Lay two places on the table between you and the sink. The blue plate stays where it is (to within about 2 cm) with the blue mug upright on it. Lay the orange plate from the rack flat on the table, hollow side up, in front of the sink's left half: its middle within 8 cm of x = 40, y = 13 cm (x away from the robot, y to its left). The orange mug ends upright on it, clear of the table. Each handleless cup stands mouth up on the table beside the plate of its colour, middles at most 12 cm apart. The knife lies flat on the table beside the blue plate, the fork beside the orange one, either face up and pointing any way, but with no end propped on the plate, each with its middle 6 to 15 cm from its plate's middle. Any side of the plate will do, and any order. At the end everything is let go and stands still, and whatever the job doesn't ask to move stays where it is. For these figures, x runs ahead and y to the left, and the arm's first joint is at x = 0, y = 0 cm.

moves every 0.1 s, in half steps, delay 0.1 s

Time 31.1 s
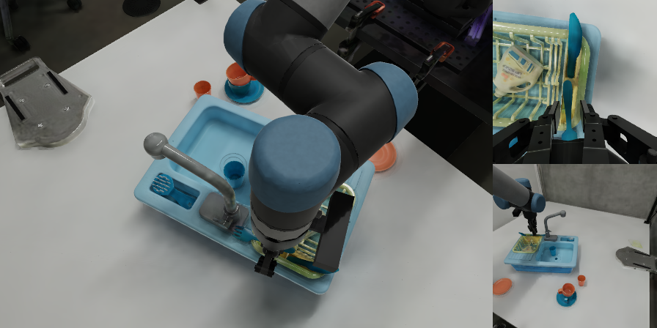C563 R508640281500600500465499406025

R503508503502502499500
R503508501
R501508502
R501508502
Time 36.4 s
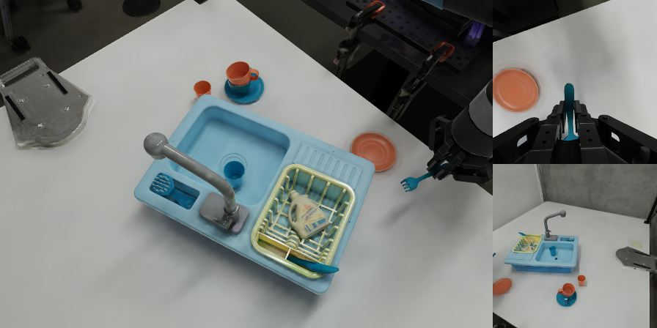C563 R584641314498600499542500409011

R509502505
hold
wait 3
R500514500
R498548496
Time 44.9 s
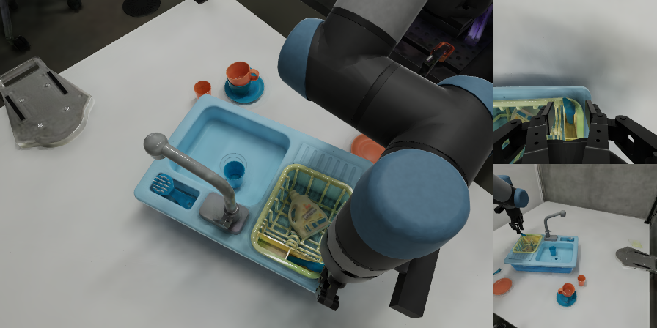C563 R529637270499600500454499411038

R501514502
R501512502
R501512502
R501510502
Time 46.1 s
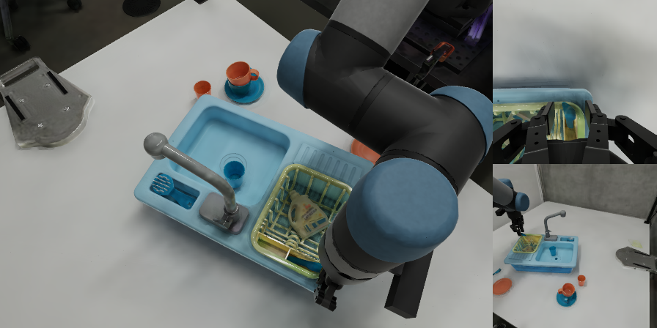C563 R529641270499600500454499411038

R501508502
R501508502
R501508502
R501504502
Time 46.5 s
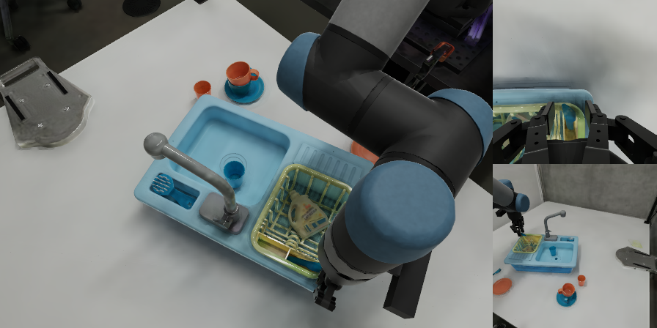C563 R529642270499600500454499411038

hold
hold
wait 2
R500500500500498500463
R500500500500498500463
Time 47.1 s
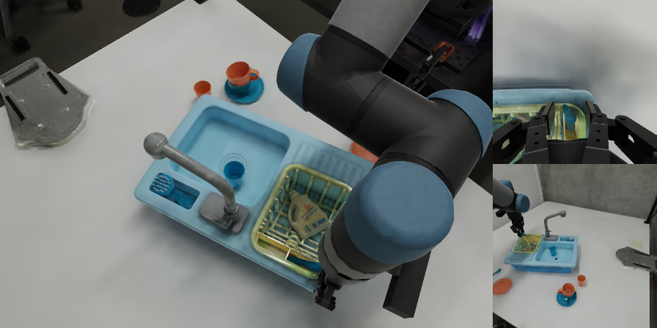C563 R529642270499600500454500411037

R500500500500498500463
R500500500500500500478
R500500500500500500486
R500500500500500500486
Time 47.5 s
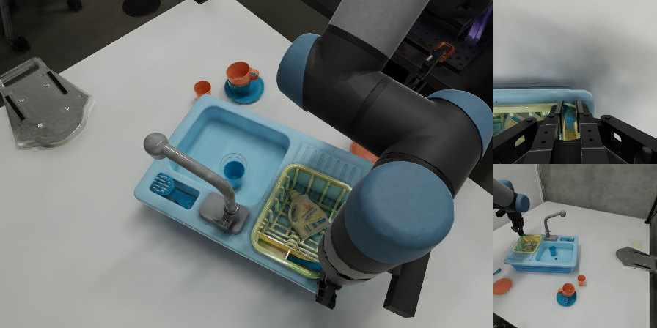C563 R529642270499600500454500411014

R500498500500500500486
hold
R500488500
R500478500
R500448500
R497426499
R497406497
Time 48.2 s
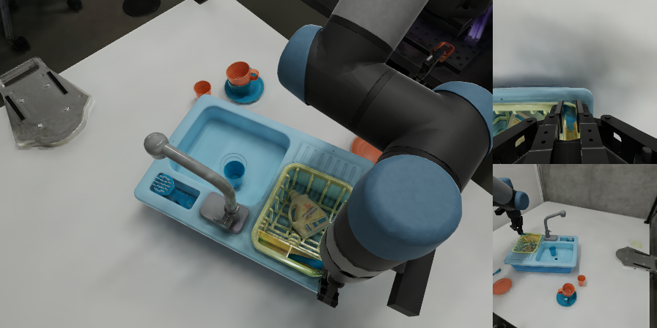C563 R529637271500600500454500411014

R497402497
R507406536502506504490
R518412575506512508490
R515444563506510508490
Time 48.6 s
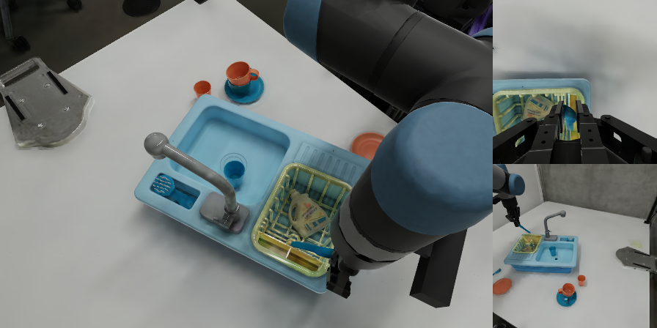C563 R530622275499600502453501412014

R504470524502504505490
R499494498
R499494498
R499494498
R499494498
R501496497
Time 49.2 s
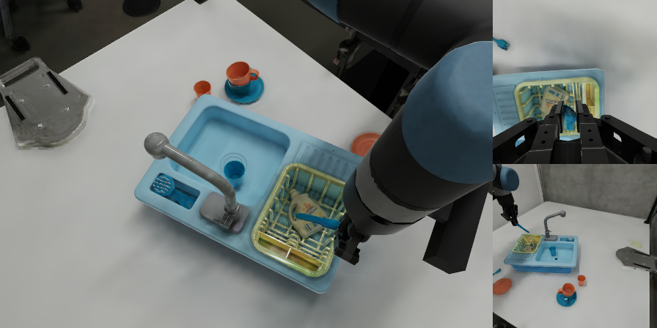C563 R531617280496600504450501414014

R501496497
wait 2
R491504515501504502490
R466518557505510506490
R435536619510520513490
R412550681515528519490
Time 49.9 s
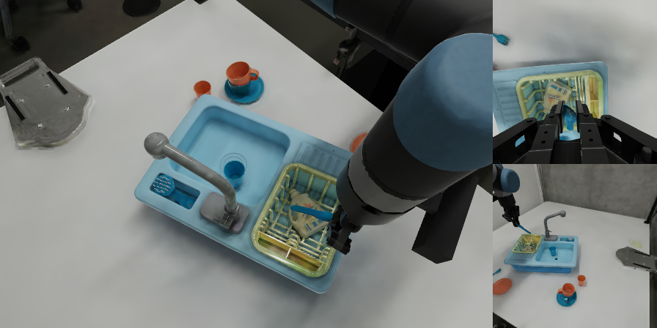C563 R528619286494600506446501416014

R410554731520536524490
R427554764524542529490
R455546783527544527490
R486536780527544527490
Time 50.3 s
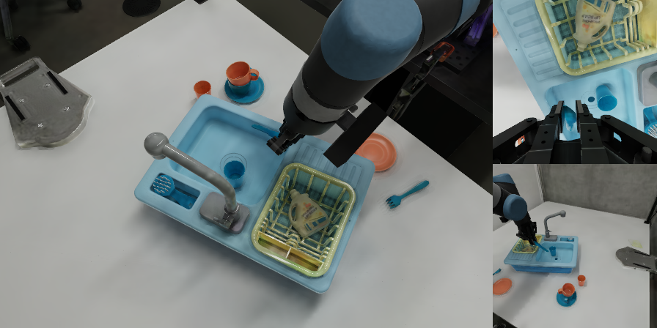C563 R513628329481596521428502430014

R514524759528542523490
R535514721524536520490
R542506669519528513490
R533500604512518508490
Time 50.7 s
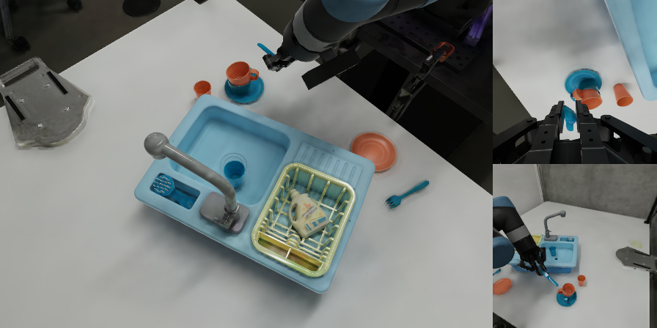C563 R516633374476587542413500450014

R516500545505510502490
R503500512
hold
hold
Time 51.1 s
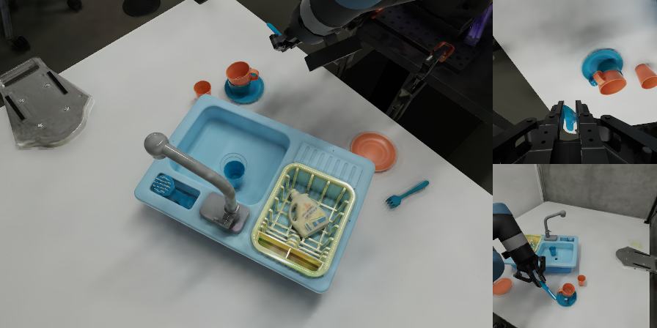C563 R518632383477585547410500455014

hold
R498516501
R492552497
R489600496
R493636499
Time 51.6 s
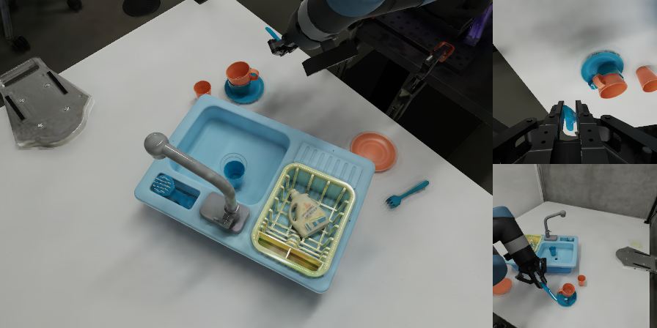C563 R517638383477585547410500456014

R503646501
R511630504
R513590505
R510544502
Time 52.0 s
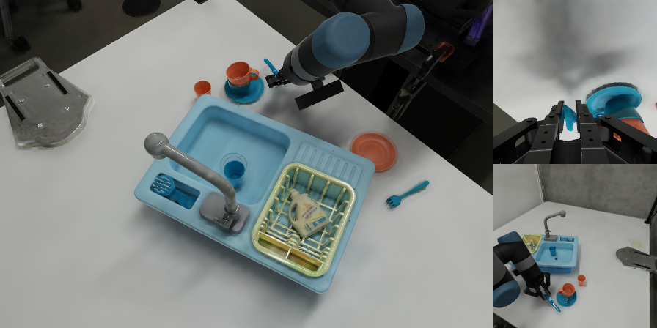C563 R518661383477585547410500456014

R504514500
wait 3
R500504500
R500506500
R500506500
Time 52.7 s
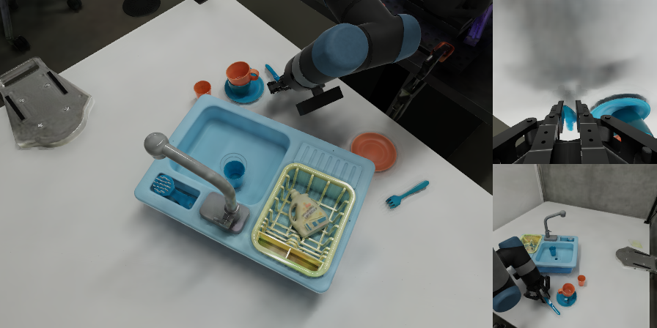C563 R519665383477585547410500456014

R500506500
R500506500
R500506500
R500506500
